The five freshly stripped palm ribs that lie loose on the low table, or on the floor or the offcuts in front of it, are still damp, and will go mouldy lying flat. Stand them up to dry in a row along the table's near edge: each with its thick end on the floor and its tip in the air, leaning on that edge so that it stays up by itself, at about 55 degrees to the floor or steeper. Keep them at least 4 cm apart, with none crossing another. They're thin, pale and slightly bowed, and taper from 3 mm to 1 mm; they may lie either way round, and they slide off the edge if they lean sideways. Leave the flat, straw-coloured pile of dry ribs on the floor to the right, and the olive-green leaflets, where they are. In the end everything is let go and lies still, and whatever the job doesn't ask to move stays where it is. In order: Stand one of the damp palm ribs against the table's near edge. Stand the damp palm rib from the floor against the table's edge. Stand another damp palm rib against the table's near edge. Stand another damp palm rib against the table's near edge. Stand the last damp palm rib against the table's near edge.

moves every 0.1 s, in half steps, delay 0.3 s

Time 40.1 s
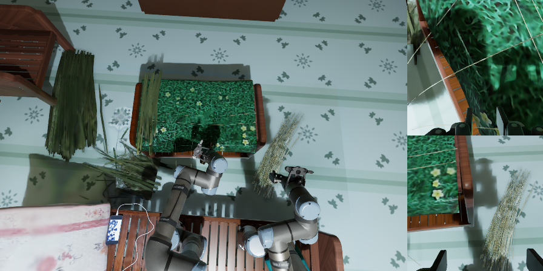C573 R593767279506586550599500489088 L495810322476589539531469590031

L507466692469452446500
L495530675461478441500
L483580654454500436500
L474610613456520434500
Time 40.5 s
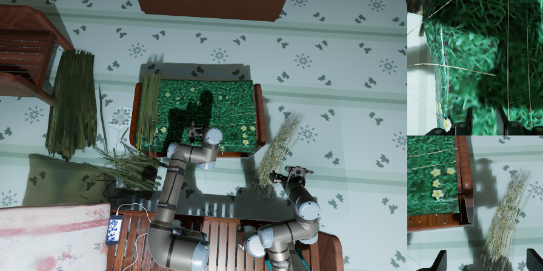C573 R593767279506586550599500489088 L495796342488596526499474597031

L466624577462534431500
L468612547473532442500
L474596526484528453500
L481568514491518469500
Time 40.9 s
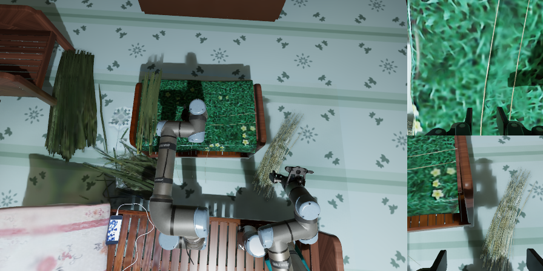C573 R593767279506586550599500489088 L494804358510599510495491599031

L489546507496510480500
L494530503497506490500
L498516500497502494500
L498510502
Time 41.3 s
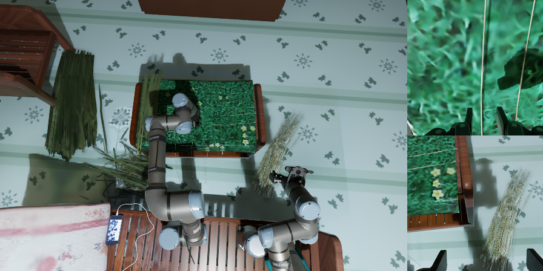C573 R593767279506586550599500489088 L491817363532595498506500600031

L500506500
hold
hold
hold
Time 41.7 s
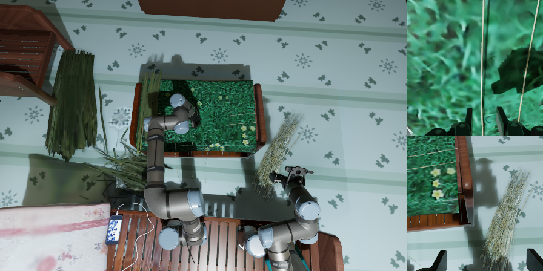C573 R593767279506586550599500489088 L490818363534594497507500600031

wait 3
L500506498
L500514496
L500528498502500502489
L500538498502500502489
L500540500502500502481
L500540500500500500481
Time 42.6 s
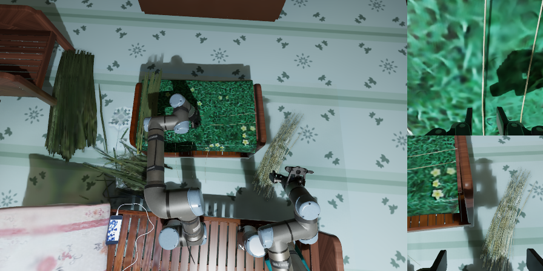C573 R593767279506586550599500489088 L490820362535594497507501600031

L500534500500500500487
L500530500500500500492
L500522500
L500516502
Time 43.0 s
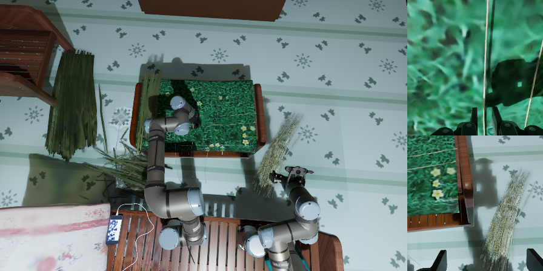C573 R593767279506586550599500489088 L490825362534594497507501600015

L500510502
L500506502
L502502502500500500488
L502502500500500500488
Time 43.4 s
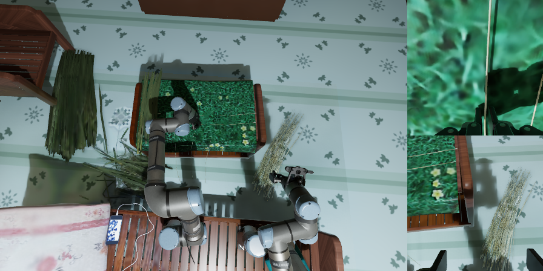C573 R593767279506586550599500489088 L490827362534594497507501600012

L500502500500500500488
hold
L500496498500500500495
L500496498
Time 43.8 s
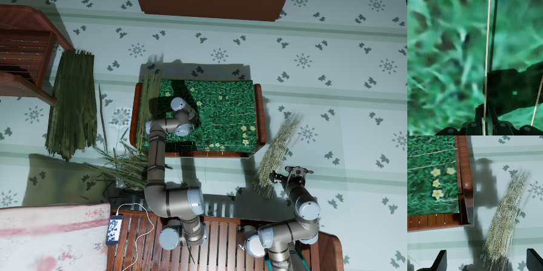C573 R593767279506586550599500489088 L490828362534594497507500600005

L500496498
L500496498
L500496498
L500496498
L500496500
L500496500
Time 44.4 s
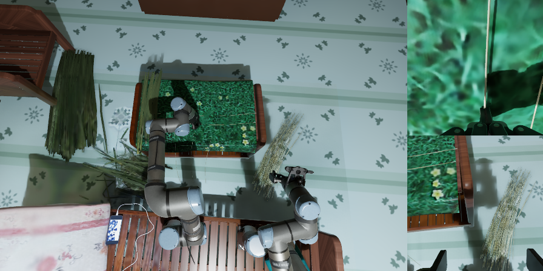C573 R593767279506586550599500489088 L490828362534594497507501600001

L500488502
L500482502
L500468502
L500456502
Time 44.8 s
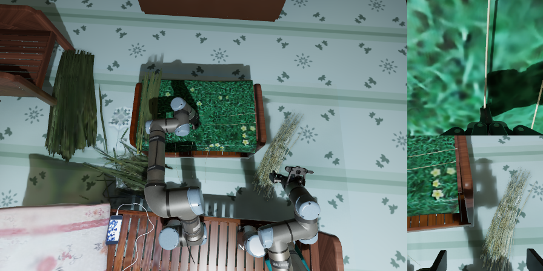C573 R593767279506586550599500489088 L490827362534594497507501600001

L500456502
L500458502
L500468502
L500480502
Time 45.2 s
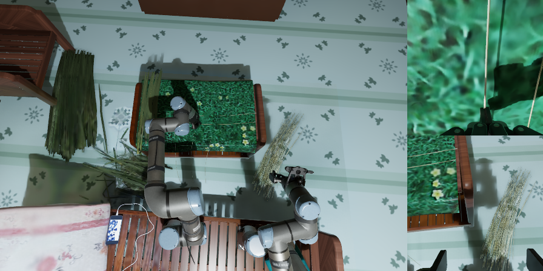C573 R593767279506586550599500489088 L490824362534594497507501600001

L500488502
L500494502
hold
hold
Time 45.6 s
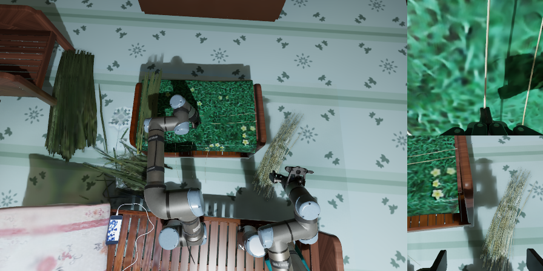C573 R593767279506586550599500489088 L490820362534594497507501600001

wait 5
L500494500
L500486500502502500499
L516456499514516499499
L530426497526532500499
L560392493546556502499
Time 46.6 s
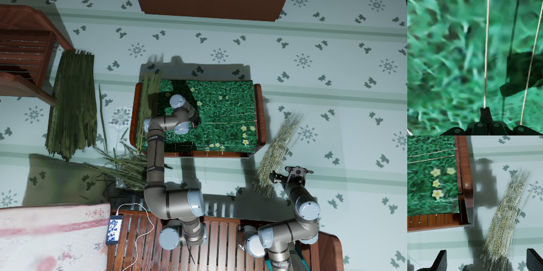C573 R593767279506586550599500489088 L490819362534594497507500600001

L583370489565576506499
L607362479576588518499
L622360469585594527499
L632370452590594538499
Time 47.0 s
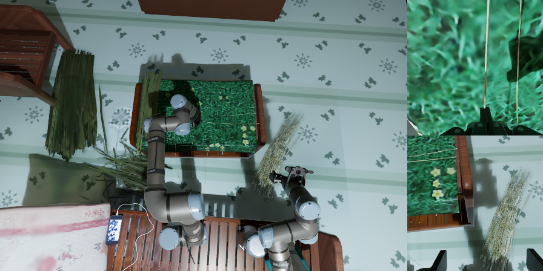C573 R593767279506586550599500489088 L493812362534594503519491598001

L639380438592592546499
L635420408589588553499
L629456385587582559499
L604512359579570559499
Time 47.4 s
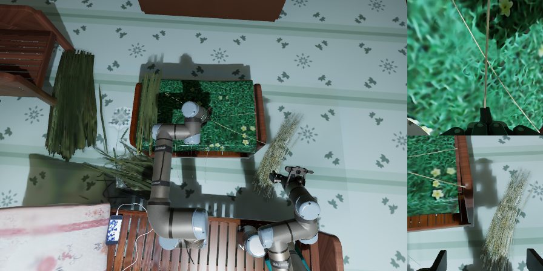C573 R593767279506586550599500489088 L509794358529592526560462571001

L583558342571560558499
L552602337561548555499
L530632337552538550499
L515656348546532546499
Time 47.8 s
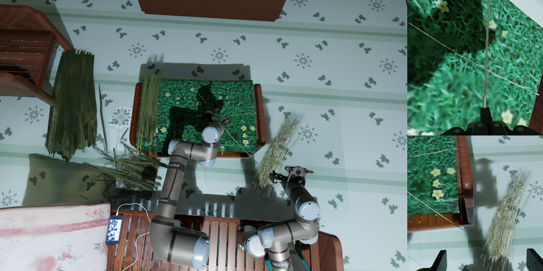C573 R593767279506586550599500489088 L523789347521586547584460536001

L504670357542526543499
L499680370537524539499
L498686380535522537499
L493690392531520535499
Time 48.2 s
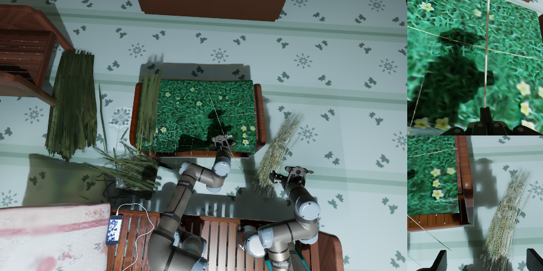C573 R593767279506586550599500489088 L528806326512575565597476510001

L489692401527518534499
L487688423519516533499
L485686441511512531499
L487672465502508526499
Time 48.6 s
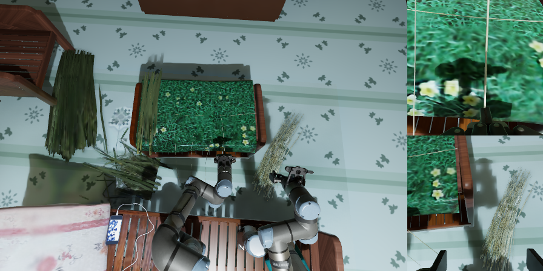C573 R593767279506586550599500489088 L528829313507566574600491498001

L488658483498506522499
L492632497495504516499
L492612505495502512499
L495584506497502508499
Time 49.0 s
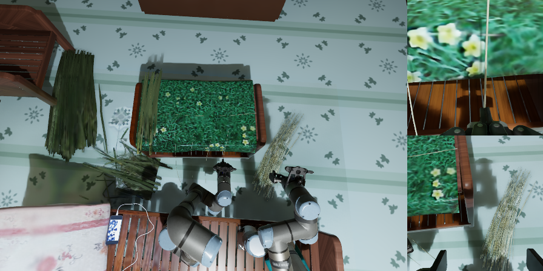C573 R593767279506586550599500489088 L527850307503564577600503494001

L497562508
L497542506
L499526506
L498516504
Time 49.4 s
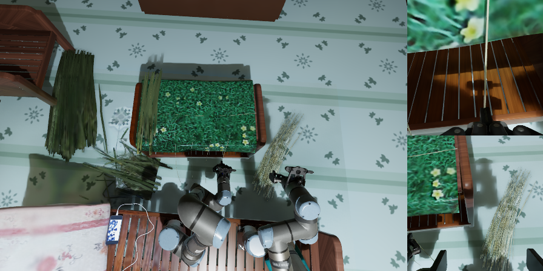C573 R593767279506586550599500489088 L526863307501565576599508492001

L498510502
L500506500
hold
hold
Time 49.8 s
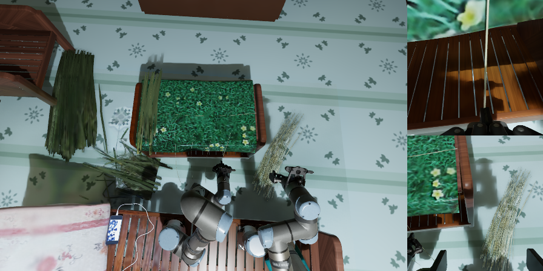C573 R593767279506586550599500489088 L526866308501565576599508492001

hold
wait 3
L500500500500500500514
L500500500500500500507
L500500500500500500521
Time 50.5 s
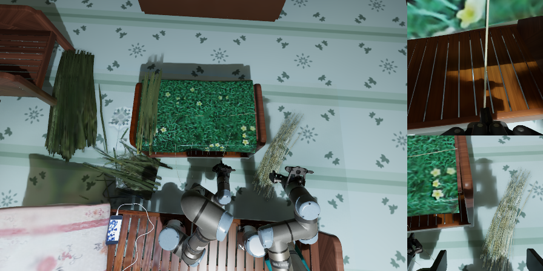C573 R593767279506586550599500489088 L526866308500565576599508492001

L500500498500500500521
L500496498500500500522
L500494498500500500520
L499478492500500500515
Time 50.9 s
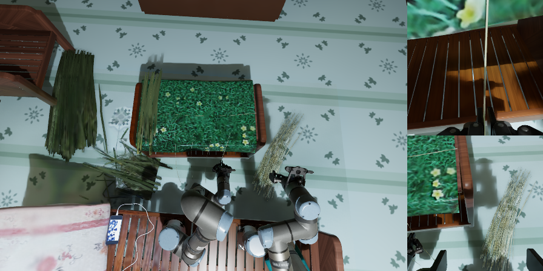C573 R593767279506586550599500489088 L526866308500565576599508492011

L499460488500500500509
L498426482500498498500
L498398476
L493362487496492494500
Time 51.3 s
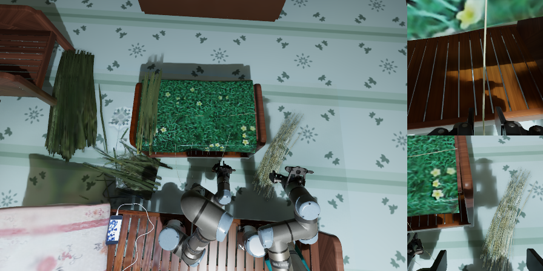C573 R593767279506586550599500489088 L526865308501565576599508492030

L488336499493488491500
L480316520491480487500
L473304536488476483500
L464298553486470479500
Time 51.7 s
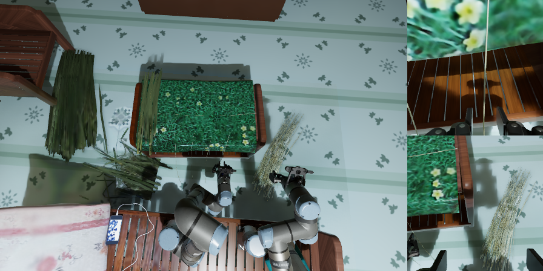C573 R593767279506586550599500489088 L526854306500566575600507493031

L459296564484466475500
L456294572484462473500
L452292576483462471500
L451292579483460467500
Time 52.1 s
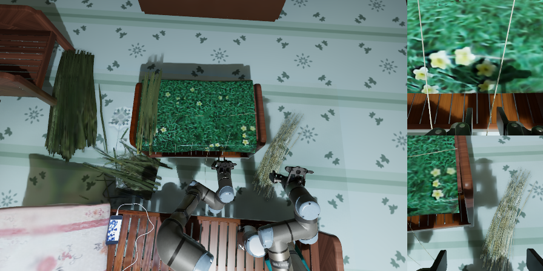C573 R593767279506586550599500489088 L523829311497570571600500504031

L449292581483460463500
L441300589478454458500
L434310598474450454500
L426352623463440449500
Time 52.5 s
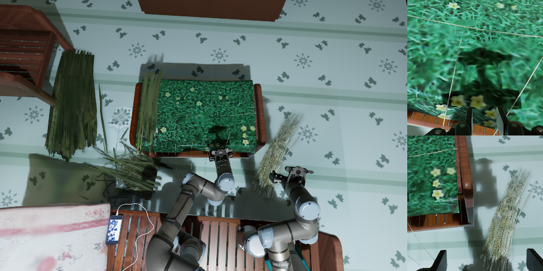C573 R593767279506586550599500489088 L518805321495575566597488520031

L420394643455430446500
L429466657445422441500
L438524664436418437500
L457580658430414434500
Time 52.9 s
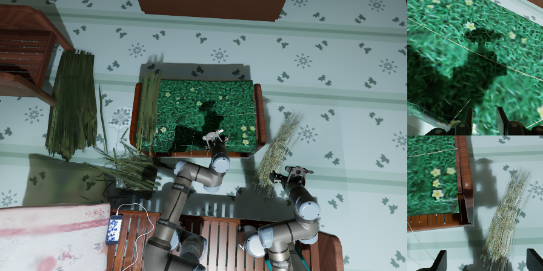C573 R593767279506586550599500489088 L510784334498583555586474543031

L473616651426412432500
L486638642426412434500
L494648635426410438500
L498646621433418446500
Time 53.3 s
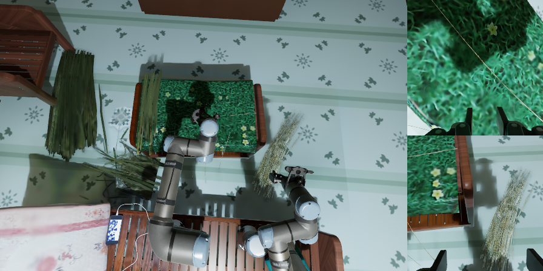C573 R593767279506586550599500489088 L504788354507595531558471576031

L499640606440424453500
L499618580453442466500
L497600560466458475500
L497570536479474486500
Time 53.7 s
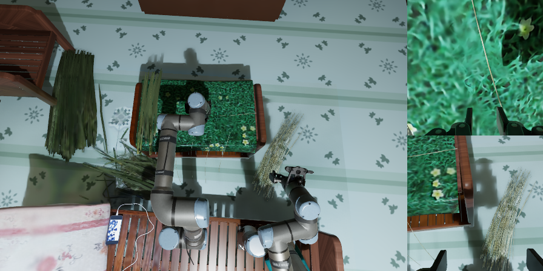C573 R593767279506586550599500489088 L504805369525597508521486597031

L498548522487484491500
L499528512494492497500
L499516506496496498500
L498508504
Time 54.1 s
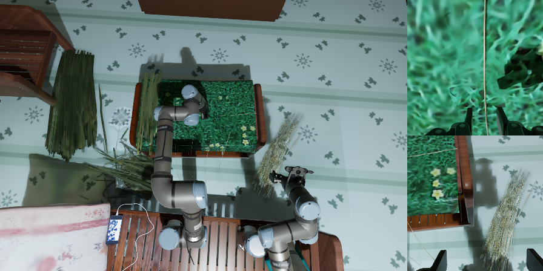C573 R593767279506586550599500489088 L504816376533594500504499600031

L498504502
hold
hold
hold
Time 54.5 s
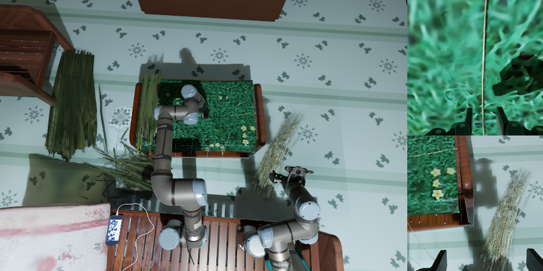C573 R593767279506586550599500489088 L504818377534594499502500600031

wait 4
L498508500
L498518500
L498532500500500500489
L498544498500500500489
L498548498500500500481
L500546498500500500481
L500540498500500500487
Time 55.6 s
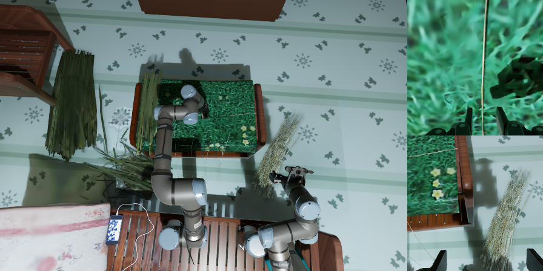C573 R593767279506586550599500489088 L503821377534594499502500600031

L500532500500500500492
L500524500
L500518500
L500512500
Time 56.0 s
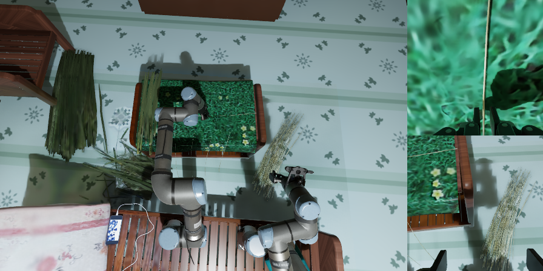C573 R593767279506586550599500489088 L503825377534594499501500600013

L500508500
L500506498500500500488
L500504498500500500488
L500504498500500500488
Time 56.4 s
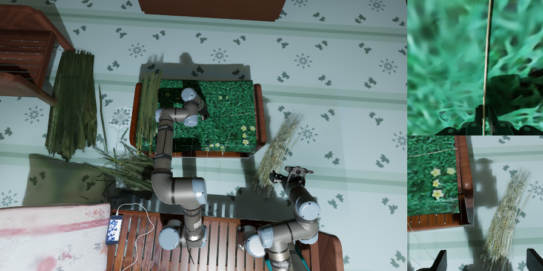C573 R593767279506586550599500489088 L503827377534594499501500600012

L500504498
L500502498500500500495
hold
hold
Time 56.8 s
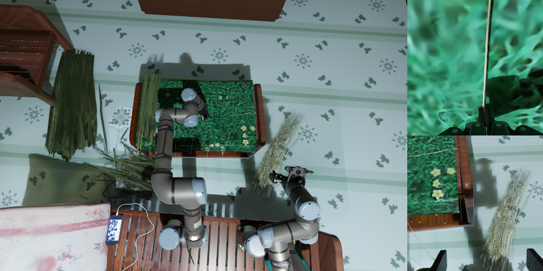C573 R593767279506586550599500489088 L503828377534594500501500600001

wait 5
L500492498
L500484498
L500470498
L500456498
L500452500
L500452500
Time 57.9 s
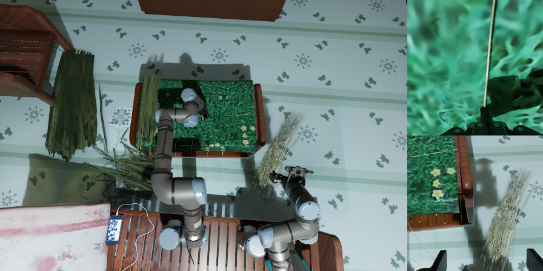C573 R593767279506586550599500489088 L503827377534594499501500600001

L500462500
L500472500
L500482500
L500486500
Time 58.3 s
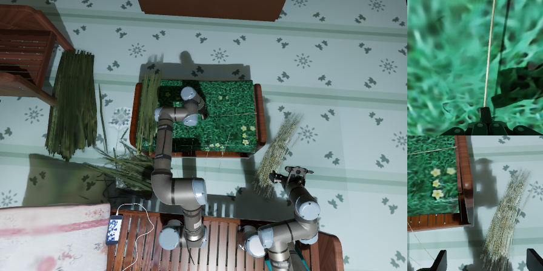C573 R593767279506586550599500489088 L503823377534594499501501600001

L500490500
L500492500
L500494500
hold
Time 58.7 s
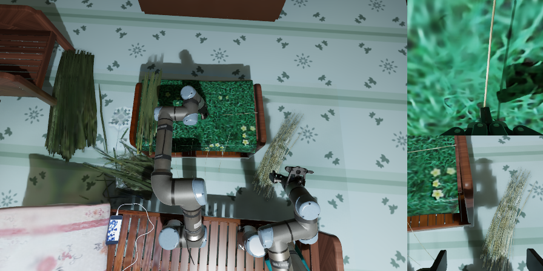C573 R593767279506586550599500489088 L503821377534594499501500600001

hold
hold
hold
hold
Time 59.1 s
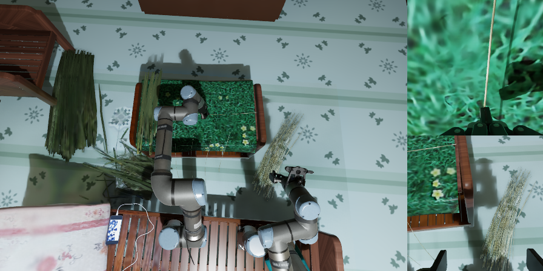C573 R593767279506586550599500489088 L503820377534594500501500600001

L502496500
L502488500500502500499
L521460490510514499499
L538434479518526498499
L573406462534546499499
L602390447548562500499
L625382435561574507499
L640378428569580512499
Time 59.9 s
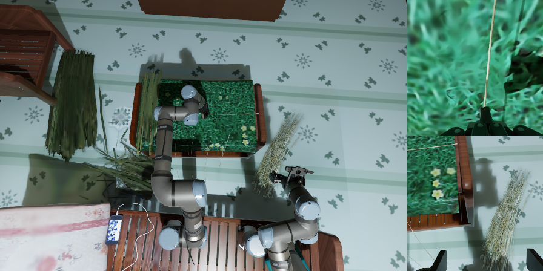C573 R593767279506586550599500489088 L506815375534594502508495600001

L650380421574584522499
L653384417579584527499
L652396403581582533499
L647408391583580537499
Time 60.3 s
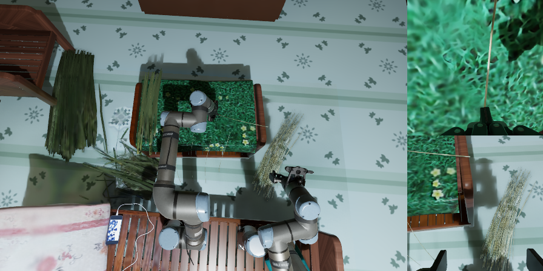C573 R593767279506586550599500489088 L519802369534593513534475591001

L635438368582576541499
L622464349582572545499
L596510333574562548499
L571546323566550548499
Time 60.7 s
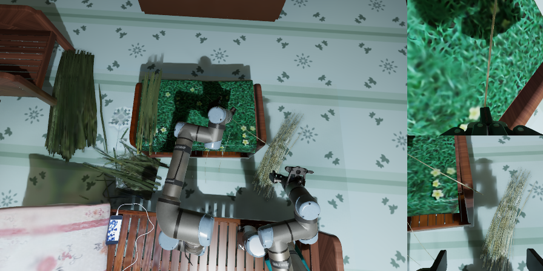C573 R593767279506586550599500489088 L539788356530588536569454556001

L543590326556536549499
L522620332548524548499
L507648347542514547499
L498666360538508545499
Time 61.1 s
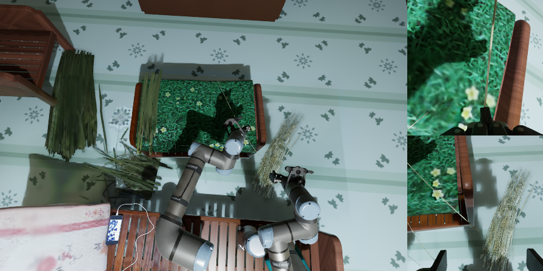C573 R593767279506586550599500489088 L551790337524580555588458522001

L498680378536506543499
L501692392536504541499
L502700405531504539499
L503704413529506536499
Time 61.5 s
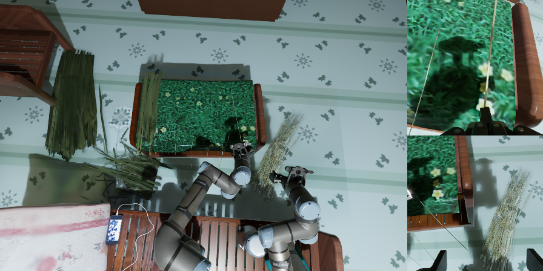C573 R593767279506586550599500489088 L552807319513573567596473511001

L500706426523508532499
L496708434517510531499
L494702450506512526499
L493694462500512522499
